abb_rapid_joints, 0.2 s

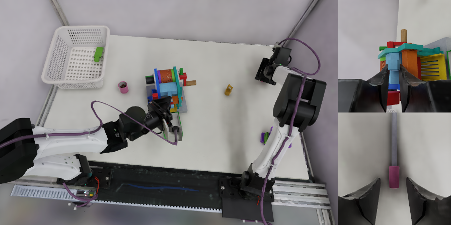R joints -13 126 87 -8 4 4, 525 -439 18, 64 -23 -74, -33 -94 1, 43. L joints -59 74 29 33 -10 71, 255 3 188, 65 -74 -18, -34 -7 -94, 14. Camera -122 -14 829, 46 2 -89, 7 -100 1
T_ROB_R: MoveAbsJ [-13.0,126.2,86.7,-8.5,4.5,3.8], vmax, fine, tool0;
T_ROB_R: g_MoveTo 42.9;
T_ROB_L: MoveAbsJ [-59.0,74.3,28.8,33.4,-10.3,70.9], vmax, fine, tool0;
T_ROB_L: g_MoveTo 13.9;

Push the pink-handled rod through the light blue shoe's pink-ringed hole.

T_ROB_R: MoveAbsJ [-13.1,126.6,87.2,-8.0,4.4,3.6], vmax, fine, tool0;
T_ROB_R: g_MoveTo 42.0;
T_ROB_L: g_MoveTo 0.0;
